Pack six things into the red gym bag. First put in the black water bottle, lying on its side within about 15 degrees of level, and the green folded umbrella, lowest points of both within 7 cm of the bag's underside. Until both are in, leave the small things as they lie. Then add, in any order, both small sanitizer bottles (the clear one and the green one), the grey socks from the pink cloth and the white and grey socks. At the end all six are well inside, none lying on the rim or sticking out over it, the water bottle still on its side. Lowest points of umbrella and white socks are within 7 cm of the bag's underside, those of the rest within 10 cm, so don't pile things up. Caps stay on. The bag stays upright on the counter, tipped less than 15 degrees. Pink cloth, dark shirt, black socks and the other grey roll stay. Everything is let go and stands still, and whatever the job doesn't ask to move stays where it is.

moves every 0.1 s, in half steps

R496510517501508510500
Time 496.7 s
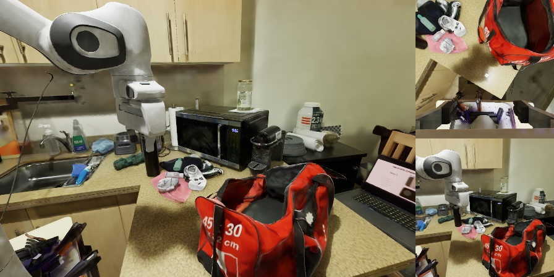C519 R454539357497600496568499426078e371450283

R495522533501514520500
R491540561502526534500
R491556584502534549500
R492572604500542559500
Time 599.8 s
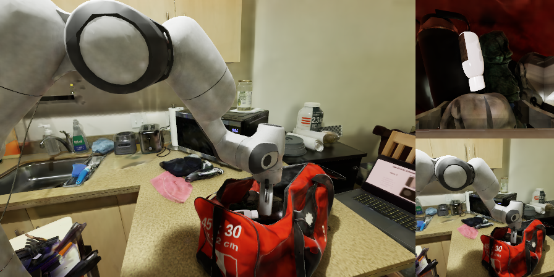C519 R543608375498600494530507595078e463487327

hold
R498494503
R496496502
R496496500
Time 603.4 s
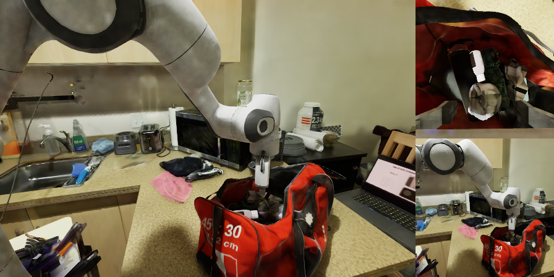C519 R541583377502599489534510593078e453473326

R441334502
R432346499
R425356499
R432386499505500503500
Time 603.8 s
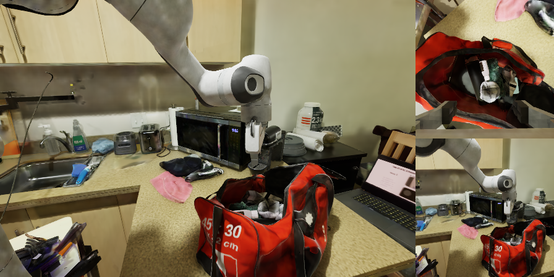C519 R533558376504599487535511593078e440460322

R442412501507498504500
R463452502507498504500
R478482505507498504500
R490502508507496507500
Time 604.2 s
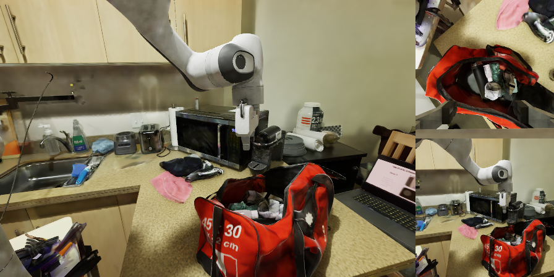C519 R527548375504599486536511593078e432455320

R496508509507496507500
R497508512507496507500
R499504513508496505500
R501504513507498504500
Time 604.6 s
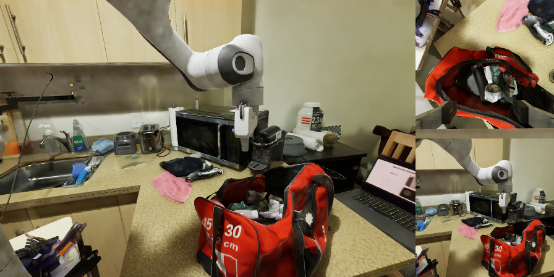C519 R527549375503599488536510593078e432455320

R503504509
R505504508
R506504506
R506504506
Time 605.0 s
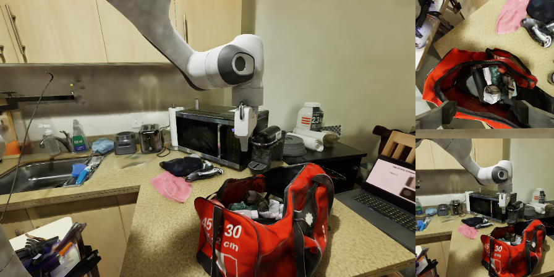C519 R526549376501599490535509593078e432455320

R507502504
R507500504
R507500504
R507498504
